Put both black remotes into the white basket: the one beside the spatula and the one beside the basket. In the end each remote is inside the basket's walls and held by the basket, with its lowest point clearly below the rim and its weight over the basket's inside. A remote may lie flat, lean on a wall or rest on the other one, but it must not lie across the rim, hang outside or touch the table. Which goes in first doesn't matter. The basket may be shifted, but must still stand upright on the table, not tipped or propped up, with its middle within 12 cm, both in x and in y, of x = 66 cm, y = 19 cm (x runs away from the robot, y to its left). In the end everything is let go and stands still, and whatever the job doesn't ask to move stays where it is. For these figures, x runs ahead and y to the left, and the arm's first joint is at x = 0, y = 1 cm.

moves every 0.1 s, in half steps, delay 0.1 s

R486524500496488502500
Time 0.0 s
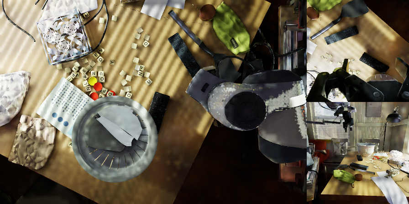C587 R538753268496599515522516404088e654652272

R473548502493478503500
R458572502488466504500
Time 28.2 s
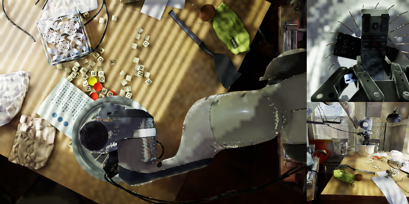C587 R472802237508600496416504445043e572679258

R488524490491500504490
R489522491491500504490
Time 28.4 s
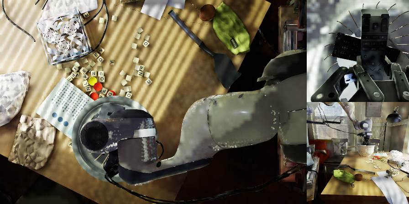C587 R472804237508600496416504445043e571680257

R489522491491498504490
R489524491491498504490
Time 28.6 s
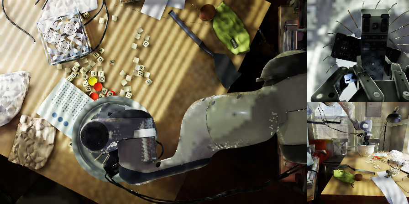C587 R472805237508600496416504445043e571681257

R489518491491498504490
R489512491491500504490
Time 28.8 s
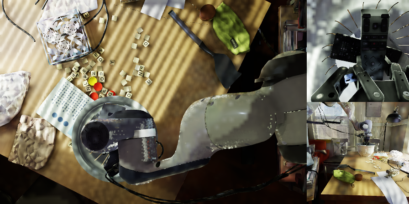C587 R472807237508600496416504445043e570681257

R488506493491500504490
R488504493489500502490
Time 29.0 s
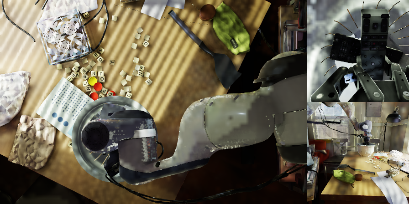C587 R472807237507600496416504445043e570682257

R489502491489500502490
R491504492491498504490
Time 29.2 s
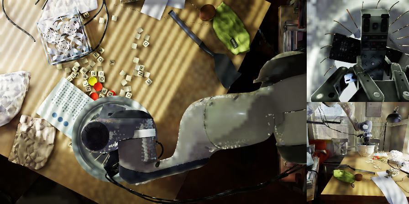C587 R472807237507600495416504445043e570682257

R492504495492498502490
R495504497
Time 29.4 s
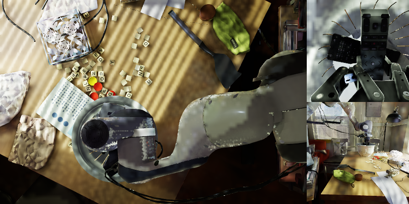C587 R471807236507600493416502445043e570682258

hold
hold
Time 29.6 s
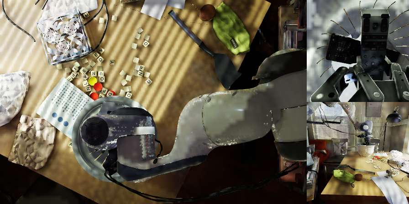C587 R471808236507599492417501445043e569682258

hold
hold
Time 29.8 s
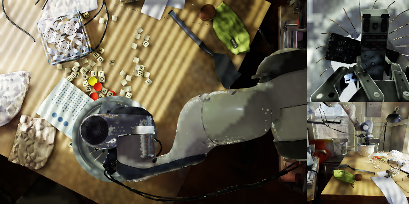C587 R471808236507599491417501445043e569682259

hold
hold
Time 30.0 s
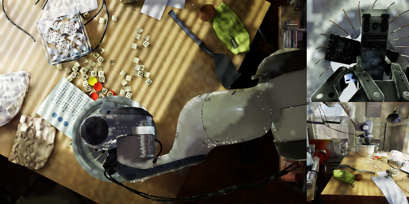C587 R471808236506599491417500445043e569682259

hold
R502498501502500501520
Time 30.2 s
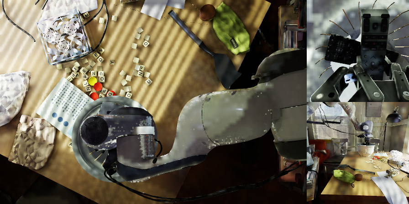C587 R471808236506599491417500445043e569682259

R502498501502500501520
R502496501502500501520
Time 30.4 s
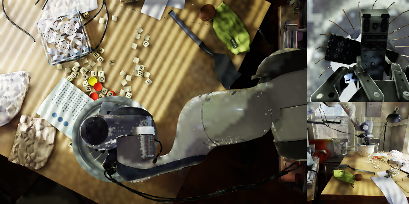C587 R471808236506599491417500445047e569682259

R503496502502500501513
R503472502
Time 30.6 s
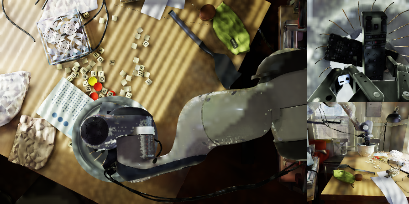C587 R471808236506599491417500445061e569682259

R503448502
R505404503504500500510
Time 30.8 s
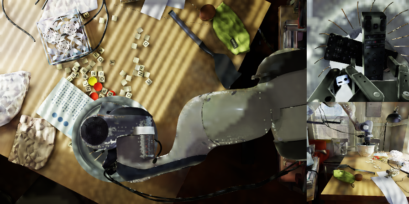C587 R470807236506599491417499445064e569682259

R511368505506500502510
R517340506512500503522
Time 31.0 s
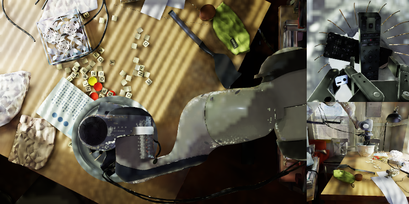C587 R469802235504599490417498444070e571680259

R521328508517502503514
R524340511518504505512
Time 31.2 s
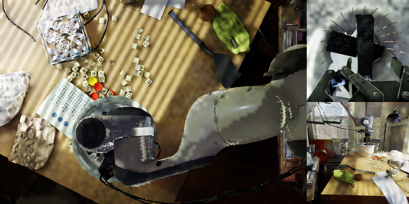C587 R468790235502600492418497443080e575676259

R524360511518504505500
R525412513516504501500
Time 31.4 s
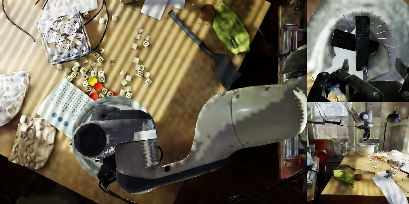C587 R468777234500600494418497443088e579671260

R521456516511504498500
R518488516509506496500
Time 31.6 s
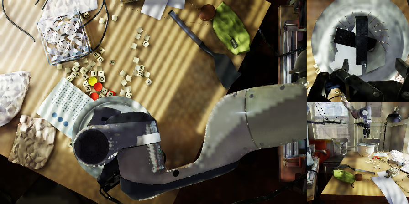C587 R469770234499600496418497443088e582668260

R514504519508506495500
R514506516508504495500
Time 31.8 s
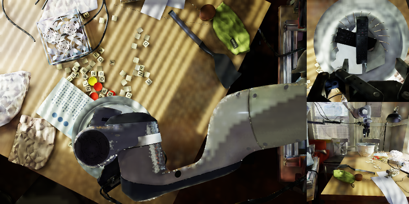C587 R469769234499600497418497443088e583668260

R515504514508504495500
R511504509507504497500
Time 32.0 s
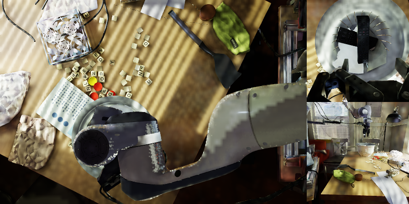C587 R470769235500600498417498444088e583668260

R508502505
R506502502
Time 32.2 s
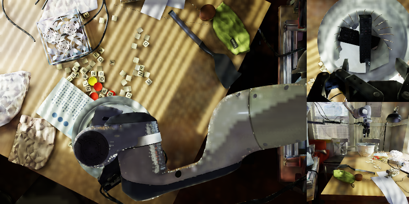C587 R470769236500600500417500445088e583668260

hold
hold
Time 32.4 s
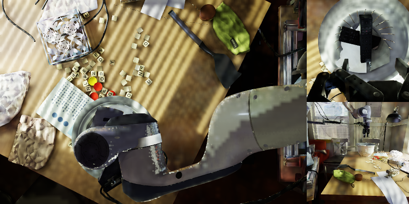C587 R471769236501600500416501445088e583668259

hold
hold
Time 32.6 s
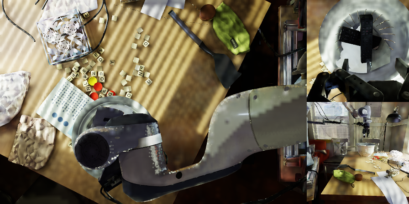C587 R471769236501600501416501445088e583668259

hold
hold
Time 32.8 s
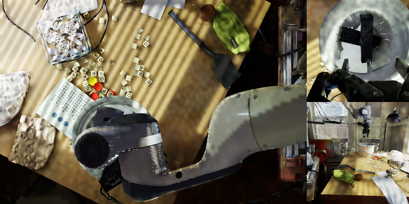C587 R471769236501600501416501445088e583668259

hold
hold
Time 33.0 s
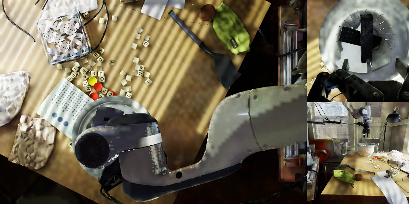C587 R471769236501600501416501445088e583668259

hold
hold
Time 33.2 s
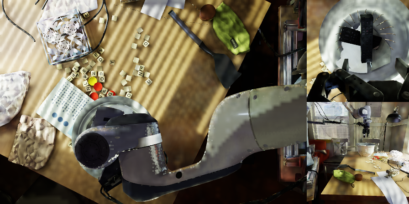C587 R471769236501600501416501445088e583668259

hold
hold
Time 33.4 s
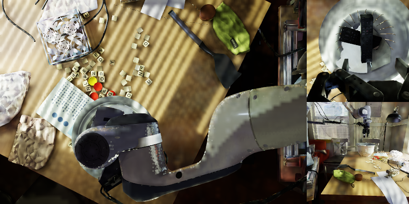C587 R471769236501600501416501445088e583668259

hold
hold
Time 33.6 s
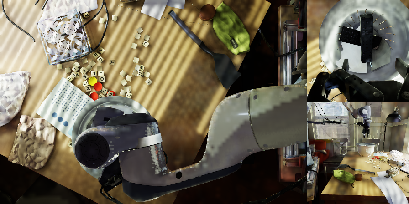C587 R471769236501600501416501445088e583668259

done
